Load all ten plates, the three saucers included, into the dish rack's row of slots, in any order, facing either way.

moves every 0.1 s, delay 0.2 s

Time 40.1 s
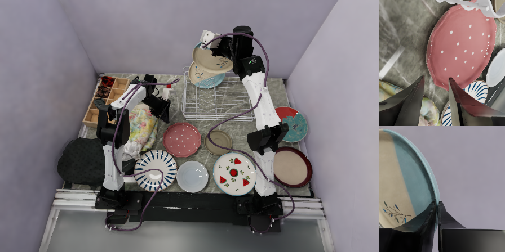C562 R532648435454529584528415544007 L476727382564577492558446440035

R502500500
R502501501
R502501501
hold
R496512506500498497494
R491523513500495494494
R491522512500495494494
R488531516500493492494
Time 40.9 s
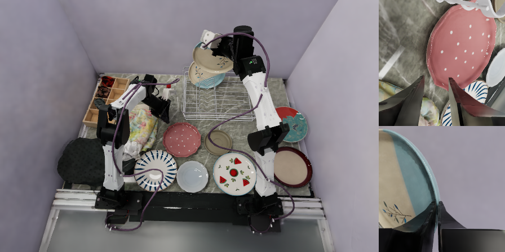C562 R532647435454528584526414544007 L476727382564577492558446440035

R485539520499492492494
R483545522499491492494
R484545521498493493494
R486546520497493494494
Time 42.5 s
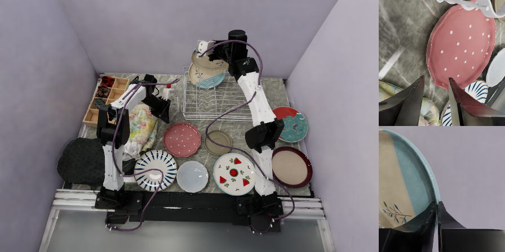C562 R527657441448531580510410542007 L476727382564577492558446440035

R494525509497497498494
R495523507497497498494
R496519506497498499494
R498511504
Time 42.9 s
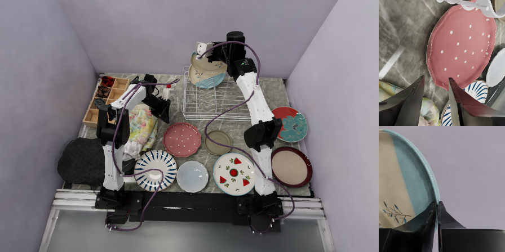C562 R526661442447534578508410544007 L476727382564577492558446440035

hold
R502493498
R502490496
R502493497
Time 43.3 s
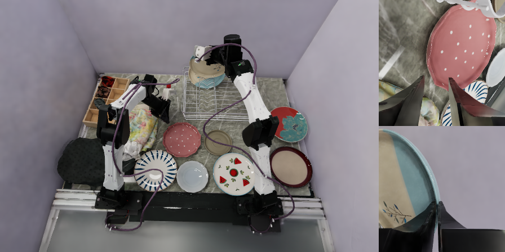C562 R525666444446536576506411546007 L476727382564577492558446440035

R501493497
R502493497
R501493497
R502493497
R501494497
R501494497
R501494497
R501494497
R501495498
R501499499
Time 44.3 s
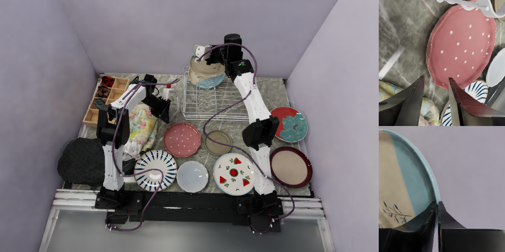C562 R525665444446535577507411545007 L476727382564577492558446440035

R501503500
R500505500
R500505500
R500504500
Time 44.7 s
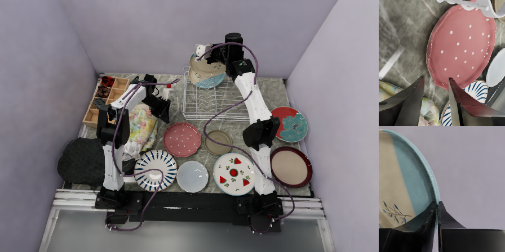C562 R525664443446534577507411545007 L476727382564577492558446440035

R500502501
R500501501
hold
R499514504498501499494 L505513500
R498527508496501498494 L510525500
R497534509494500498494 L511531498
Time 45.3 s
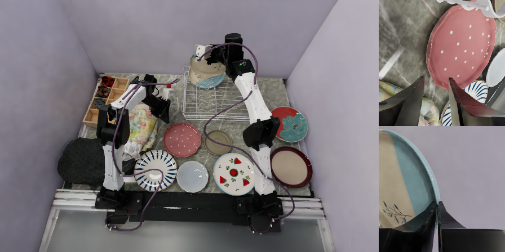C562 R525664443446535577507411545007 L476727382564577493558446440035

R498541511493501497494 L512530498
R497544514494501498494 L511528498
R495548517494500498494 L510527498
R495541513497500500494 L508522500501499500495
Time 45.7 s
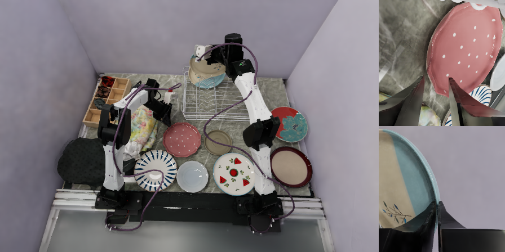C562 R525665443446536576506411546007 L479734380564577492558445440035

R494532508500499502494 L506518501501499500495
R494535501500498503494 L505514502501499500491
R496524493501498504494 L503513502500500501494
R497507493504498505494 L503513500499500501491
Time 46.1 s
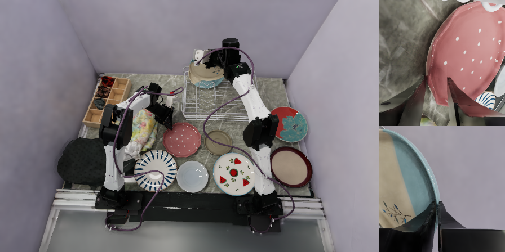C562 R525677444447540574505414550007 L480738379564576493558446439030

R497498495504498505494 L503513499499500501495
R499510503499499504494 L502515499499500502493
R500530508493499502494 L502517497
R497532509493499500494 L501517497498500502495
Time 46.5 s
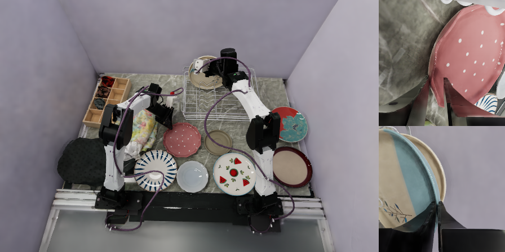C562 R525685442446541573506415552007 L481739379564576494558446439021

R496531510494499500494 L501517497497500503500
R497530509494499499494 L500518495497500503500
R497529508495499499494 L499520494496500504500
R498527507495499499494 L498522493495500504500
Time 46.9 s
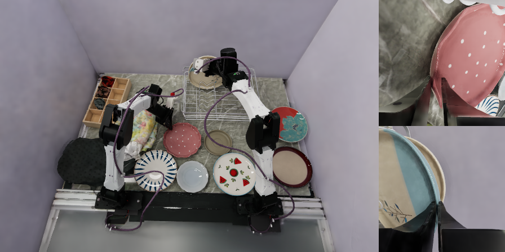C562 R524686442446542573506416553007 L481740379564576494558446439016

R498525507496499499494 L497522493495500504500
R497525507496499500494 L496523492495500504500
R498525507496499500494 L495524491495500505500
R498524506496500499494 L495525490494500505484
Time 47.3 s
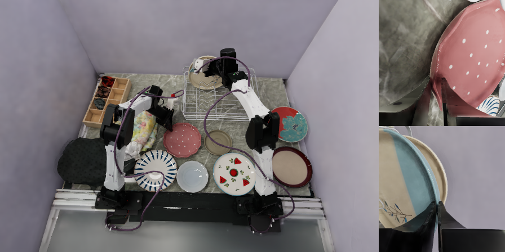C562 R524687442446542572506416554007 L481741378564577493558446439016

R499519505496500499494 L494526489494500505484
R500510503 L494526490494500506486
R501504500 L493526491495500506486
R501504498 L500498494496500501486
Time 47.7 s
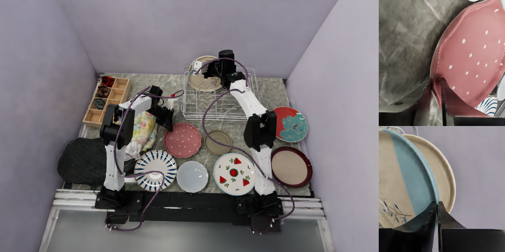C562 R524692444446544571506417556007 L481741377565576492558444441014

R501504498 L508470495497500495490
R501504498 L508450491497500495490
R501504498 L508432489499501496490
R501504498 L506417488504503497490
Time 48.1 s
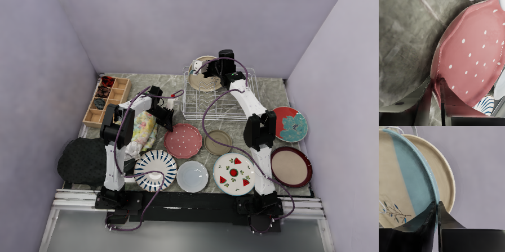C562 R524692444446544571506417556007 L482739376566574490558441444010

R501504498 L507407484506504496491
R500504498 L505423484507504496491
R500504498 L503444486506503497491
R500503498 L502469488502502498491
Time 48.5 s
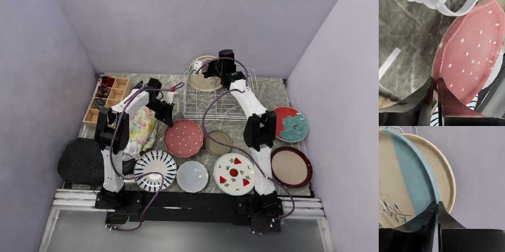C562 R524692444446545571506417556007 L483719375567574494556445438009

R500503498 L502485492
R500503498 L503490494
R500503498 L504489495
R499503498 L505489496499501497491
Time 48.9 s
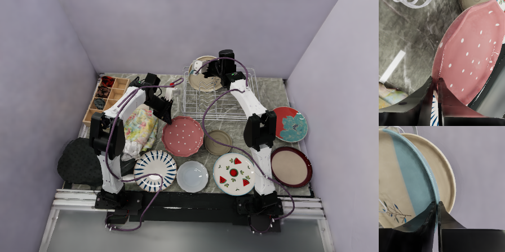C562 R524692444446545571506417556007 L482714373566575495555447436009

R499503498 L505489496499501497491
R499503498 L505489497499501497491
R499503498 L505489498500501497491
R499503498 L504489500501501497491
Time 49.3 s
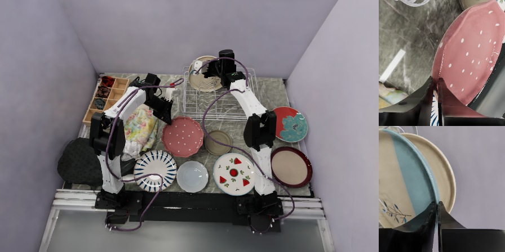C562 R524692444446545571506417556007 L482714372566575494555447436009

R499503498 L504492500501500497491
R500503498 L503493500501500497491
R500503499 L503495500501500497491
R501503499 L502496500
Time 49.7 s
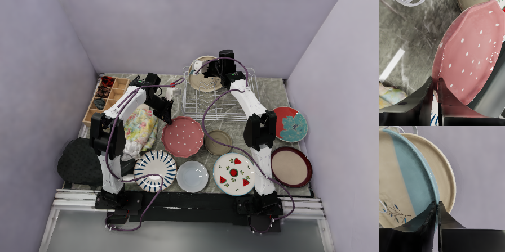C562 R524692444446545571506417556007 L483712372566575494555446436009

R500503499 L501498500
R500503499
R500503499
R500502499
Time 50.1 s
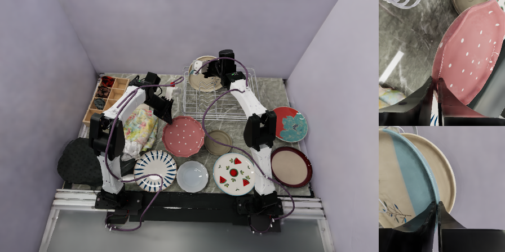C562 R524692444446545571506417556007 L483711371568573494553445436009

R500502499
R500503499
R501503499
R501502499
R500502499
R500502499
R500502499
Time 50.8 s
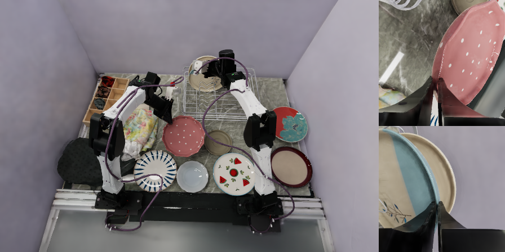C562 R524692444446545571506418556007 L484711372568573494553446435009

R500502499
R500502499
R500502499
R501502499
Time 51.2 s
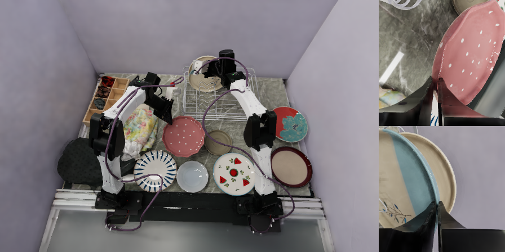C562 R524692444446545571506418556007 L484711372568573494553445435009

R501497502502501500516
R503492505504501500516 L500500500
R502492505504501500515
R502490505505501500500
R506483500506501501500
R511477495507500501500
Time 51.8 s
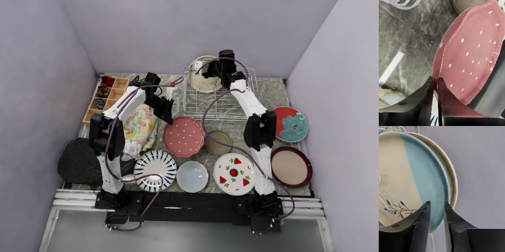C562 R524693444446545571506418557021 L484711371568573494553445435009

R518468486508500502500 L502490505504500500491
R523455481510500503500 L505480511510501500491
R537447471509507511514 L512457528522501500491
R546446462506513517514 L519434544535502501491
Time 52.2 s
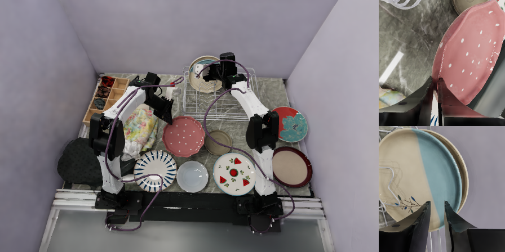C562 R527694437446549568505421561021 L484711372568573494553445435009

R557458455501522524511 L525424560543502502491
R562465455499529529500 L526426567546501502491
R561478457497532532500 L524433571546499504491
R559489459495533533500 L522441575546497505491
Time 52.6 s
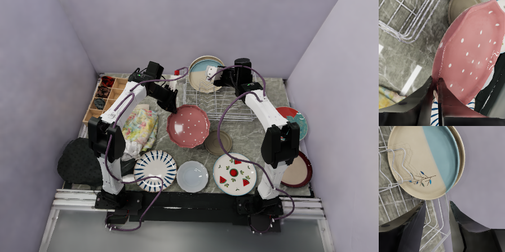C562 R541685419449543574526426562036 L492690383571569514549466419009

R556497461494533534500 L522446579547495506491
R555500461494532534500 L523449582548494506491
R553501461495532534500 L522453582549494507491
R552502460495533534500 L521451582551493508491
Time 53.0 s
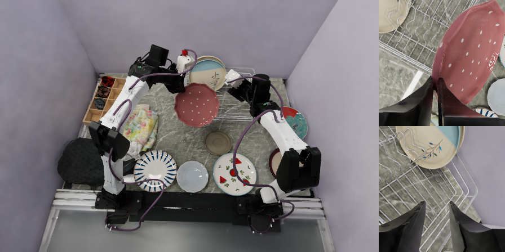C562 R556687401460540583563446556036 L501672397572559537547497412009

R550508459494533533500 L521456581552493510491
R549514457492533533500 L521460580553492512491
R547518456492532533500 L521468578552492514491
R544521455491530533500 L520472576551491515491
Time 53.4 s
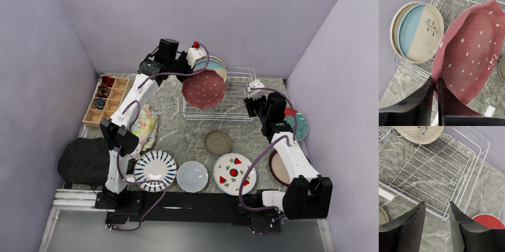C562 R570690383474538589590475537036 L509665412570547553544530415009

R541523454491529533500 L517476569548491513491
R538524454490529533500 L514477562544490511491
R535526454490528532500 L505466548537491506491
R534528454490528532500 L499456537532491501491
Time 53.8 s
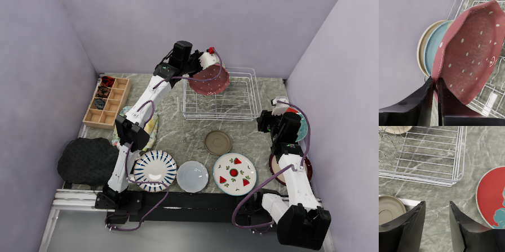C562 R583695367491539592599507507036 L518670425567540563535558426009

R532531454491528531500 L495450529527491498491
R531533453491528531500 L492447525525491496491
R527533454491528531500 L492449523524491495491
R525531455492528530500 L492454523522491496491
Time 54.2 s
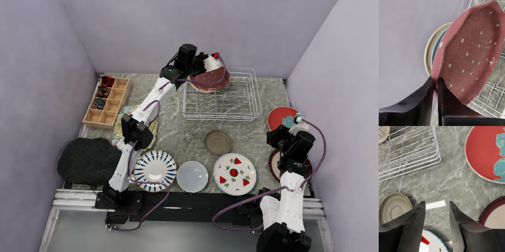C562 R594702351507544590590536475036 L520670428566537565532565431009

R522532455492528530500 L493457522521491496491
R520532455493527529500 L492457520520491496491
R518533455493527528500 L492458520519491496491
R516533455493526527500 L493462518518491495491
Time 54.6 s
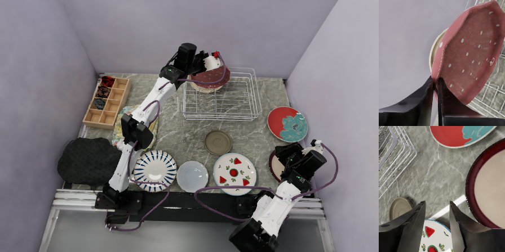C562 R604709336524552582563556447036 L520668429566534567532568434009

R512536455493526528500 L495466515515493495491
R510537454493526529500 L497477513511495496491
R507536454494526528500 L499485508507497497491
R506533453495526527500 L501490505505499497491
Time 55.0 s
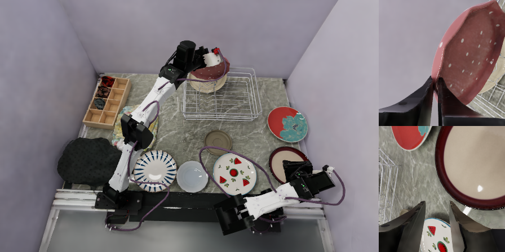C562 R611718321535563569524565428036 L518661433562525574537574444009

R504529455495524522500 L502495503503500498491
R504525457495523519500 L502499502
R506515468496515511500 L502504501
R509506477497510505500 L502507500
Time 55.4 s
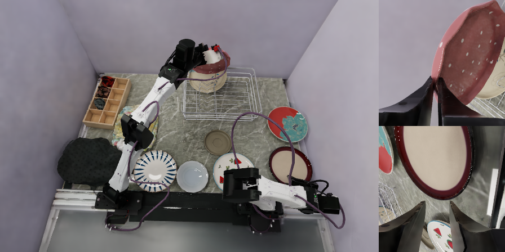C562 R615726307538574555482564426036 L518657434561519576540576449009

R507502486497503501500 L501506500
R507500491496501499500 L501503499
R506500493496499499500
R505500494497499499500 L500499498
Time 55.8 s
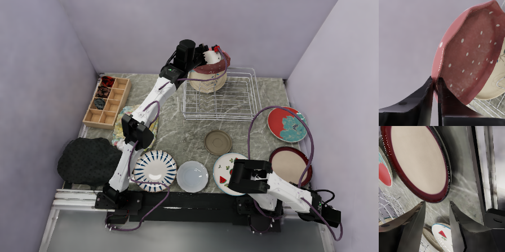C562 R616727302540576551471564428036 L519659435561520576539576448009

R505500494497499500500
R505500494497499500500
R505500494497499499500
R505499495497499499500 L501502498
R504500496 L500503499
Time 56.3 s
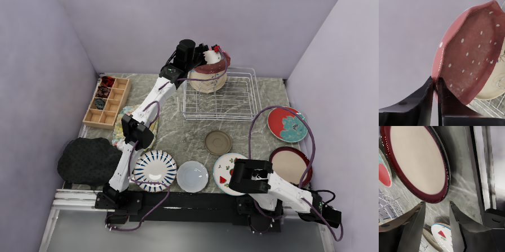C562 R616728302539577551472563427036 L519658434562520576540576448009

R503499498 L500502499
R502500499
hold
hold
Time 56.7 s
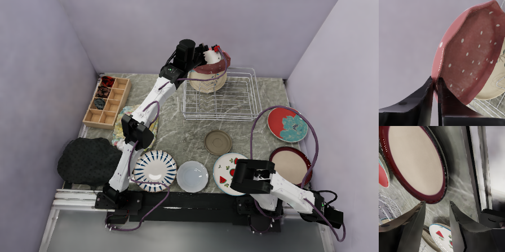C562 R617728301539578550472561426036 L519658434562520576539576448009

hold
hold
hold
hold
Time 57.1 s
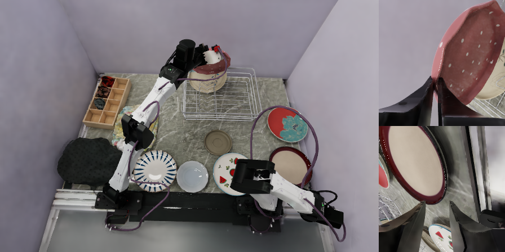C562 R617728301540577549473561426036 L519658434562521576539576448009

hold
hold
L499497500
L500497500
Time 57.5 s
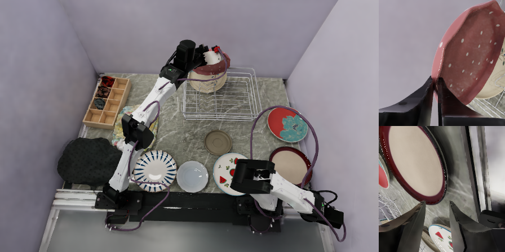C562 R617728301540577549473561426036 L519660434562522576539575447009

L500496500
R498506508 L502512503498499499491
R496512515 L504527507495499499491
R497520516 L506538509492499500491
R496528514 L506542510492499500491
R500529509501503502500 L507541510493499500491
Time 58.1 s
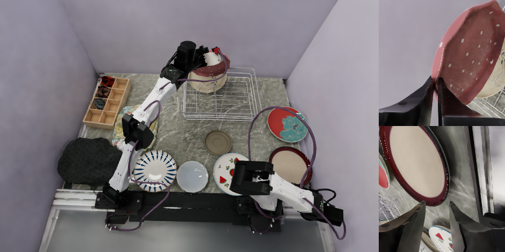C562 R617729304539577550475562425036 L519664435561524575538574445009

R504527509 L506540509493499501491
R504523509 L506537508494499501491
R504519509 L505537509494499501491
R504515507500502500495 L506535510496499500491
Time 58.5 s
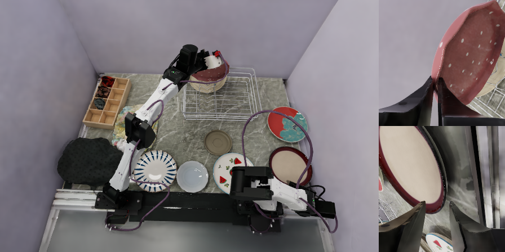C562 R617736307539577551474562426036 L520672436561529574537572442009

R503513506500502500495 L507532511
R501512506499502501491 L505510502504500496491
R499511506499502501494 L504495494509501493491
R497512506499502502491 L502507487506502495491
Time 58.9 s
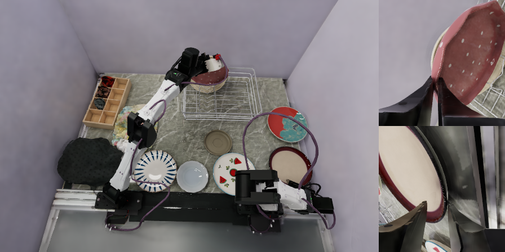C562 R619739308540576551474562426030 L521677438561530573537571440009

R497512505500502502494 L501514483504503497491
R497512504500502502493 L499527493498501499492
R496511504500501502500 L498538498492501500492
R495511502499501502495 L497523504491500499492
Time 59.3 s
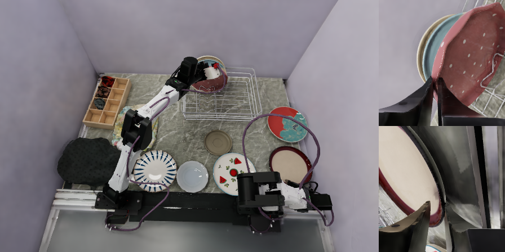C562 R619741310539578549473561426021 L521690434562531572536571439009

R493512501 L496520507490500498492
R489514500498501504500 L498525508487501498492
R486516499498501505500 L498531510485501498492
R483518498497500506500 L498525510488500499492
